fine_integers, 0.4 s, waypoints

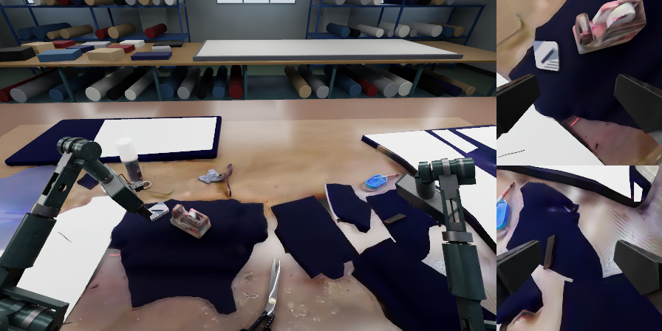R 625 -557 141, 29 -55 -79, -89 -46 -1, 80. L 643 350 142, 24 -24 -94, -71 -71 0, 80. Base. Head 0 36. Camera 105 1 692, 81 1 -58, 1 -100 0
62505,-55665,14121,22973,-14003,7990,8000,64314,34987,14182,27423,-11370,4870,8000,0,0,0,0,6202

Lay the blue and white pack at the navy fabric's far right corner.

62509,-55665,14126,22988,-13989,7992,7912,64329,34987,14209,27423,-11371,4877,8000,2003,307,-35,0,6203
